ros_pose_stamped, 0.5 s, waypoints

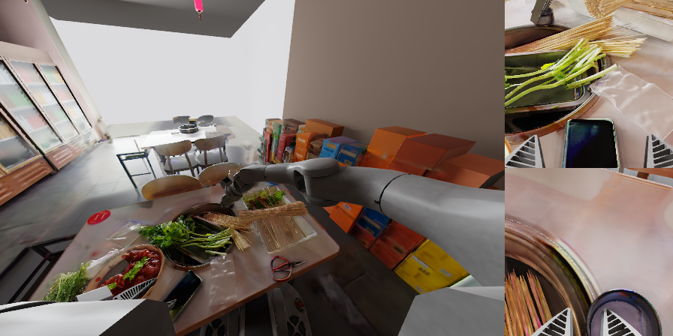R 510 174 32, 42 38 -83, 67 -74 0, 25. L 58 294 121, 64 -42 -65, -55 -84 0, 90. Base. Camera -119 26 664, 86 -3 -51, -3 -100 0
right_pose: {position: {x: 0.5096, y: 0.1744, z: 0.0323}, orientation: {x: -0.891, y: -0.344, z: -0.276, w: 0.106}}
right_gripper: {position: 0.0254}
left_pose: {position: {x: 0.0582, y: 0.2943, z: 0.1209}, orientation: {x: 0.870, y: -0.258, z: 0.403, w: 0.120}}
left_gripper: {position: 0.0903}
base: {forward: 0.0000, left: 0.0000, turn_left: 0.000}

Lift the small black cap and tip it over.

right_pose: {position: {x: 0.5096, y: 0.1747, z: 0.0322}, orientation: {x: -0.891, y: -0.344, z: -0.276, w: 0.106}}
right_gripper: {position: 0.0030}
left_pose: {position: {x: 0.0582, y: 0.2943, z: 0.1209}, orientation: {x: 0.869, y: -0.258, z: 0.404, w: 0.120}}
left_gripper: {position: 0.0917}
